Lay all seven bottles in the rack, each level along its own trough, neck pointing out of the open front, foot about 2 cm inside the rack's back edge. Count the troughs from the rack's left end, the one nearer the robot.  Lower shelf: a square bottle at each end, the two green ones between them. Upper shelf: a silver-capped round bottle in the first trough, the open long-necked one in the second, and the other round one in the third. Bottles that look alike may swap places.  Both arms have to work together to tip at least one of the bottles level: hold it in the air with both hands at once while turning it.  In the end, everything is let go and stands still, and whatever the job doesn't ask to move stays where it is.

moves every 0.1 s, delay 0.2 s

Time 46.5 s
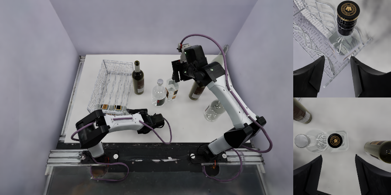C560 R542668377478570568595499532061 L475719347470565570494572431051

hold
hold
hold
hold
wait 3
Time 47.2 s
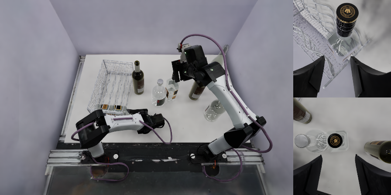C560 R542668377478570568595499532061 L476719347470565570495572431051

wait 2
R498508505
R495515510
R491525516
R489536521
R488541523
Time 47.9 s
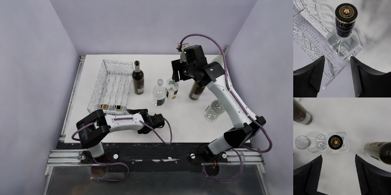C560 R542668379477569568595500532061 L476719347470565570494572431051

R489536523
R492524518
R494518516
R496516514
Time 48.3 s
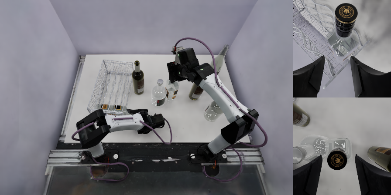C560 R538679384478571567595499532061 L476719347470565570494572431051

R496518513
R497519510
R498518508499499499488
R499516507499499499488
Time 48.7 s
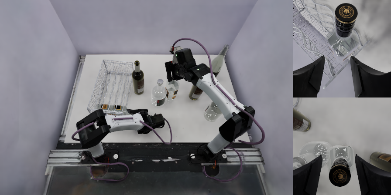C560 R536681388477570568595500532061 L476719347470565570494572431051

R500516507499500499491
R501517507
R502518507
R503516506
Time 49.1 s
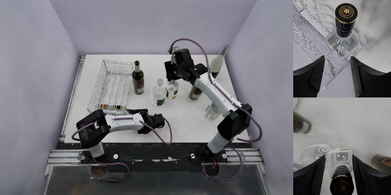C560 R535683390476569568594500533050 L476719347470565570494572431051

R503514504
R504512502
R504510501
R504511500
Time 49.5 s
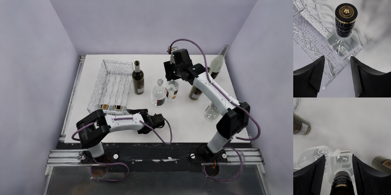C560 R534685392476569568595500533050 L476719347470565570494572431051

R504511500
R504509500
R503506500
R502503500
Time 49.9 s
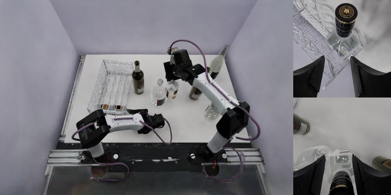C560 R534687392477570568595500532050 L476719347470565570494572431051

R501502500
hold
hold
hold
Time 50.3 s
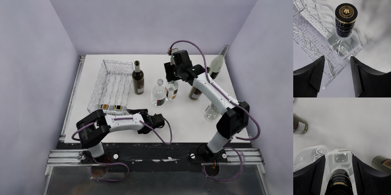C560 R535688392477570567595500532050 L476719347470565570494572431051

R500499500500499500460
R500499500500500500460
R500500499500500500462
R500502497499500500474
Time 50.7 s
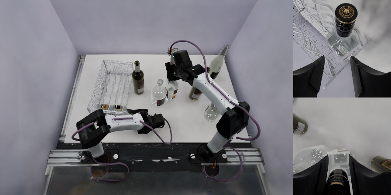C560 R535688392477570568595500533032 L476719347470565570494572431051

R500502497499500500474
R500502497499500500474
R499492501503500501490 L503496502499500496500
R497481504506500503490 L508493504498499493500
R499472505506499503490 L515487508497499486500
R500462506506498503490 L524480512495498479500
